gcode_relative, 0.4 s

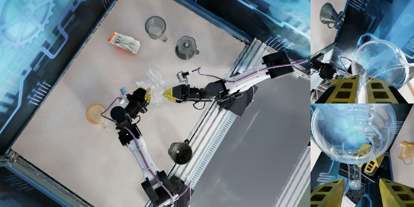R 258 -64 263, 84 53 10, 10 3 -99, 47. L 332 -40 252, -6 -99 -13, 45 -14 88, 7. Camera 191 149 1394, 7 -14 -99, -84 -54 1

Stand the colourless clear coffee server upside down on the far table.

T1 G91 G1 X-0.1 Y-0.1 Z0.9 A0.1 B-0.2 C0.0 S48.1
T2 G91 G1 X0.3 Y0.0 Z-0.1 A0.0 B0.0 C0.0 S0.0
